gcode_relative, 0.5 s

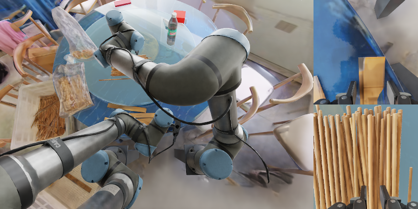R 606 175 99, 0 -1 -100, -100 -5 0, 22. L 181 -32 12, 0 0 -100, -96 27 0, 46. Camera 69 -10 763, 34 0 -94, -1 -100 -1

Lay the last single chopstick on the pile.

T1 G91 G1 X-53.1 Y102.5 Z5.6 A-0.4 B0.0 C0.0 S27.6
T2 G91 G1 X0.0 Y0.0 Z0.0 A0.0 B0.0 C0.0 S45.9
